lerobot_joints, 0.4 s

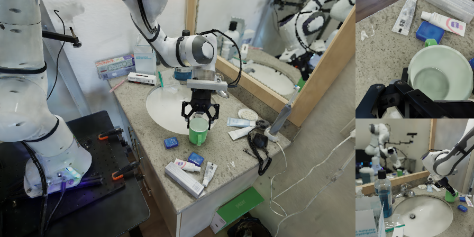R joints -7 21 4 -119 -37 111 -35, 470 -150 71, -37 -52 -77, -81 59 0, 76. Camera 157 -500 589, 37 60 -71, 86 -51 2
{"j1.pos": -7.2, "j2.pos": 21.2, "j3.pos": 4.3, "j4.pos": -119.4, "j5.pos": -37.4, "j6.pos": 110.9, "j7.pos": -34.6, "grip.pos": 87}

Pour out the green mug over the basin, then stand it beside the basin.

{"j1.pos": -7.0, "j2.pos": 15.4, "j3.pos": 4.9, "j4.pos": -118.4, "j5.pos": -35.4, "j6.pos": 105.1, "j7.pos": -38.7, "grip.pos": 42}
